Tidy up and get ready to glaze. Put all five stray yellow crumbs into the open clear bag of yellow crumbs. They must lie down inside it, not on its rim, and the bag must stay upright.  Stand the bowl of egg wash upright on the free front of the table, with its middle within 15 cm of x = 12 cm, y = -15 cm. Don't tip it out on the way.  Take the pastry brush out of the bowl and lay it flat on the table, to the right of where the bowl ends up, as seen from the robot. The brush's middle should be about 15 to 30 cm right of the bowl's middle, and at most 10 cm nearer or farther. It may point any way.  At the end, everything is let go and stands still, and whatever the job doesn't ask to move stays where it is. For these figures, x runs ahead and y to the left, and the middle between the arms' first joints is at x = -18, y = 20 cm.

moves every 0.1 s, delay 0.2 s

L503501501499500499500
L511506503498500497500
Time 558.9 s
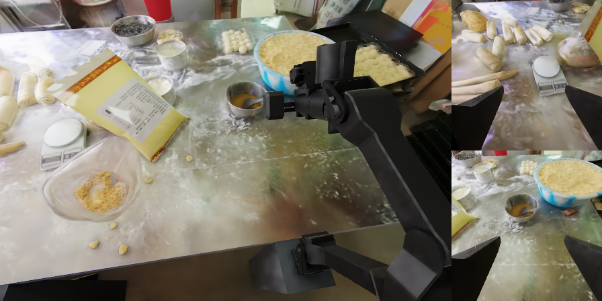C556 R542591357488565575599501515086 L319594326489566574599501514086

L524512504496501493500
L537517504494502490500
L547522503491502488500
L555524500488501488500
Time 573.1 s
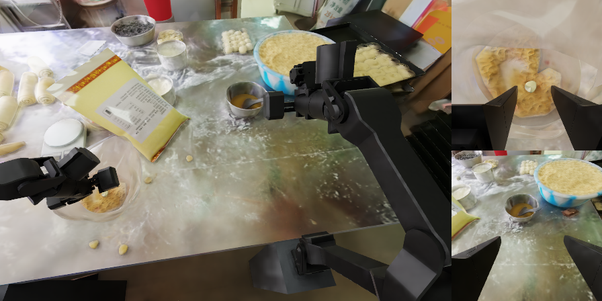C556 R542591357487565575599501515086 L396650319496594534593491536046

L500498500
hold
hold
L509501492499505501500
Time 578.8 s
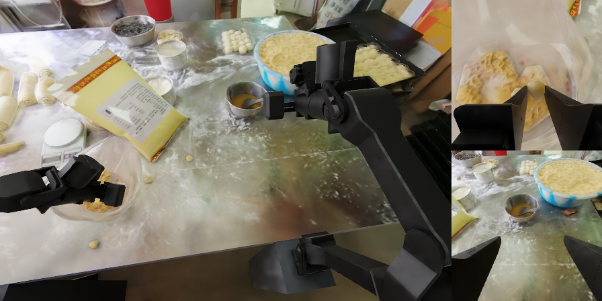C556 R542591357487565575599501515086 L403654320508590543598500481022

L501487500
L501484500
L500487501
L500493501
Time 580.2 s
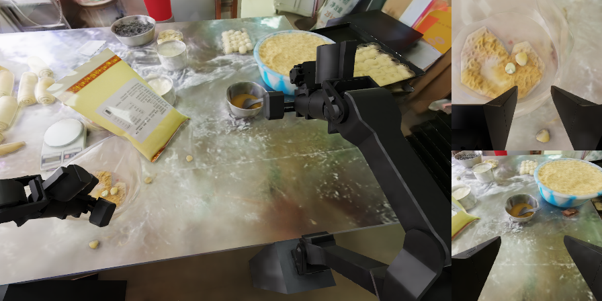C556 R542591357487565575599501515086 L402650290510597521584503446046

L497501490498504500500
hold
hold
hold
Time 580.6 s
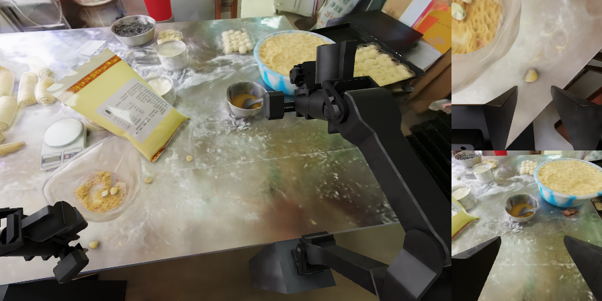C556 R542591357487565575599501515086 L398651277510599510574500432046

hold
L501508501
L504526504
L505539504
L503534503
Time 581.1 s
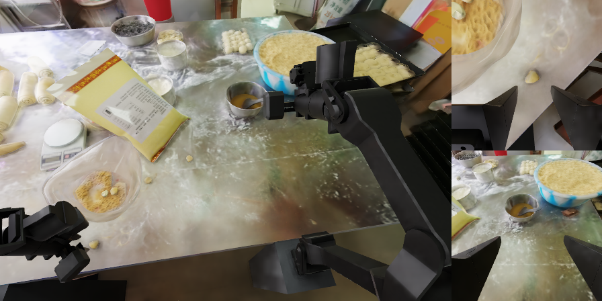C556 R542591357487565575599501515086 L398654278510599510574500432046

L502516502
L501504500
hold
hold
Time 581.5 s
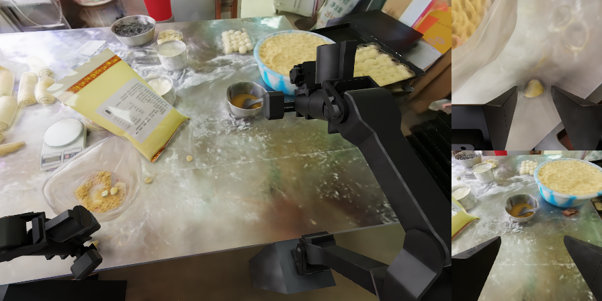C556 R542591357487565575599501515086 L399664279510599510574500432046

hold
L500501500500500500463
L501501500500500500463
L500501501500500501477
L501500499500500500487
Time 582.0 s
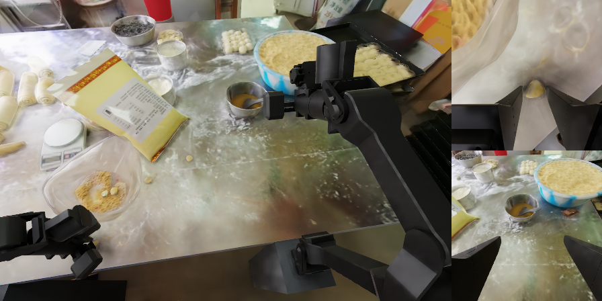C556 R542591357487565575599501515086 L399664279510599511574500433023

L501500499500500500487
L500501499500500500487
hold
hold
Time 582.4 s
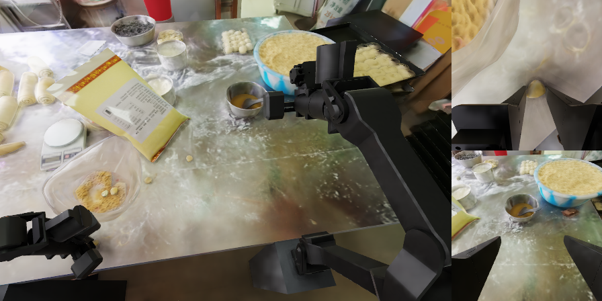C556 R542591357487565575599501515086 L399664279509599511574501433023

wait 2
L501495506
L501480523499498500490
L499461542500496500490
L492450550500496500490
L488452546501496499490
L488467530
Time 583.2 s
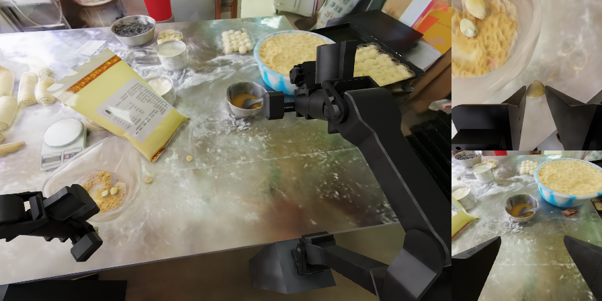C556 R542591357487565575599501515086 L398651293509599511577500436022

L495486511
L499498502
hold
hold
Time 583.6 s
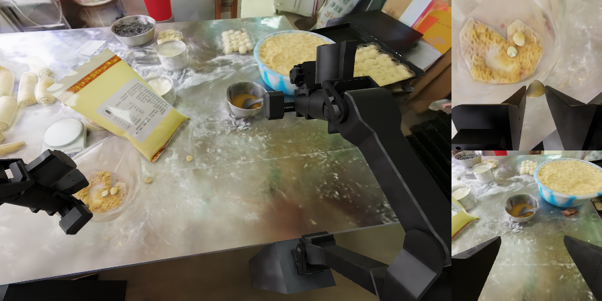C556 R542591357487565575599501515086 L395643300509599511578500438022

hold
L500510512
L496532538
L494538544
L495522525
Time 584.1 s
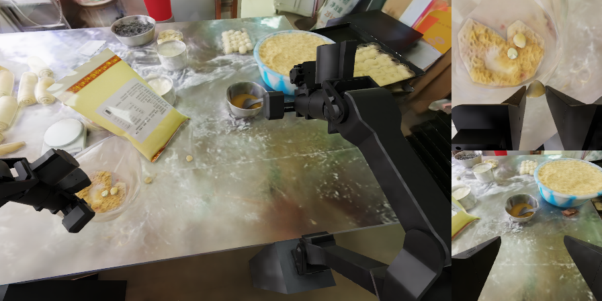C556 R542591357487565575599501515086 L395646304509599511578500438022

L500504506
L502499500
hold
hold
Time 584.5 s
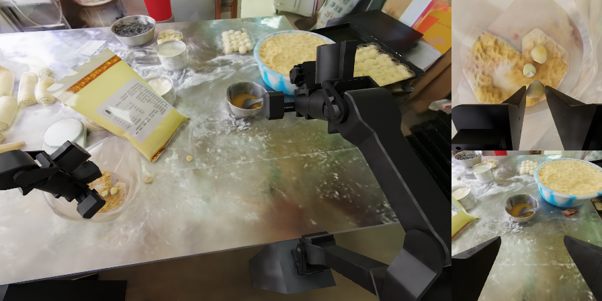C556 R542591357487565575599501515086 L394654313509599511578500437022

hold
R500500500500500500460 L500498500500500500524
R500500500500500500460 L500497500500500500524
R500500500500500500474 L500495500500500500519
L500495500
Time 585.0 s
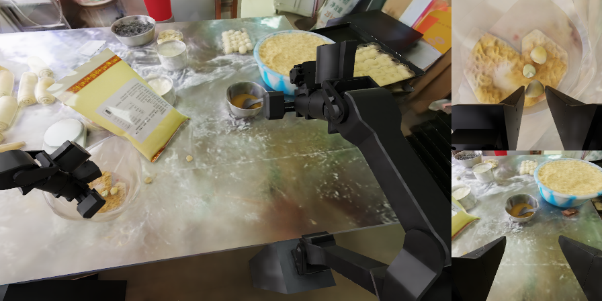C556 R542591357487565575599501515061 L394654313509599511578500437037

R500500500500500500510 L500495500
L500495500
L500495500
L500495500
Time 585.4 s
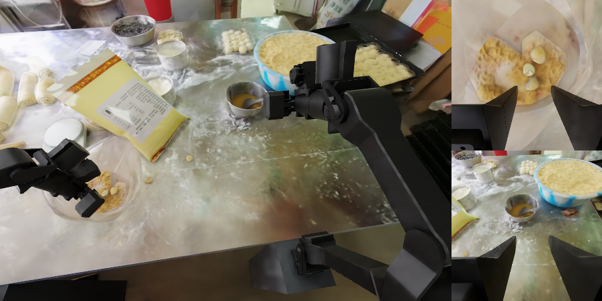C556 R542591357487565575599501515044 L394652313509599511578500437046

L499496500
L500496500
L500496499
L500495500
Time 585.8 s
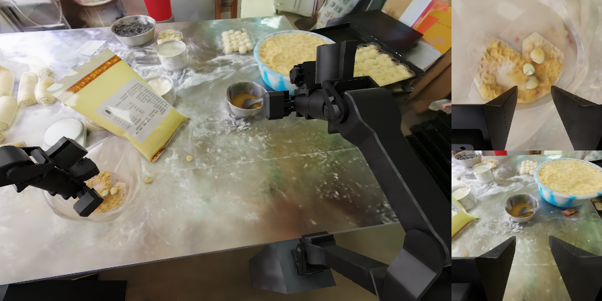C556 R542591357487565575599501515045 L394650313509599511578500437046

L500495500
L500496500
L500498500
hold
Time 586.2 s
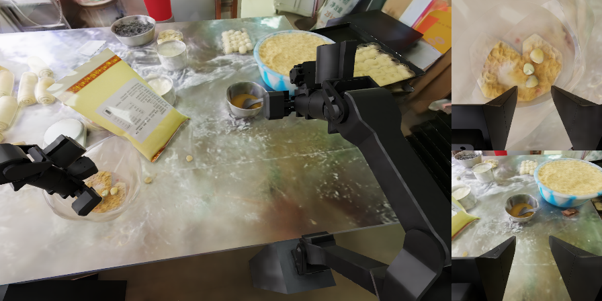C556 R542591357487565575599501515045 L394648313509599511578500437046

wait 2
L495493498501499500500
L483478493502497499500
L468462486502495499500
L458453479502494498500
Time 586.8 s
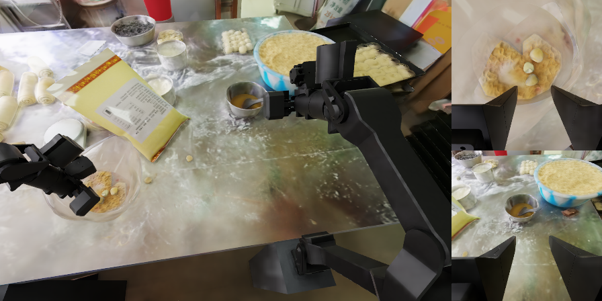C556 R542591357487565575599501515045 L392644311510599512579500438046

L456455474503493498500
L462464475503494498500
L475479481502496499500
L490492492
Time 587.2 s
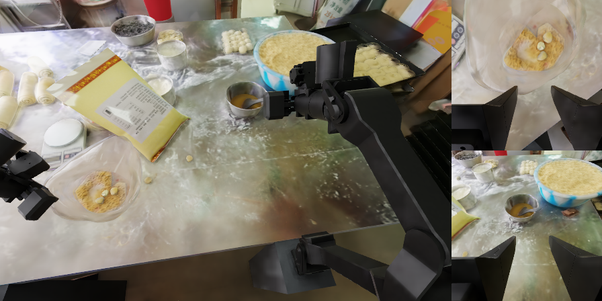C556 R542591357487565575599501515045 L377628304511598516584500445046

L498499498
hold
hold
hold
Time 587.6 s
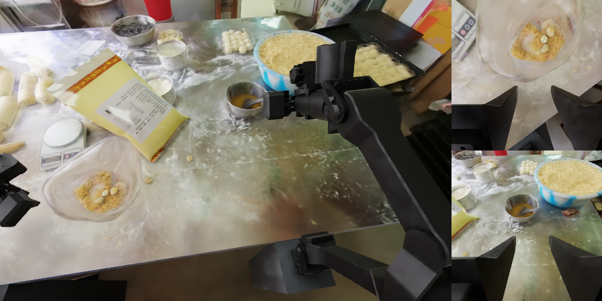C556 R542591357487565575599501515045 L373624300512598518585500447046

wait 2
R493504502498498500500
R474517507493494499500
R449533512487489498500
R428548510483485496500
R416558502481482494500
R413562490481481492500
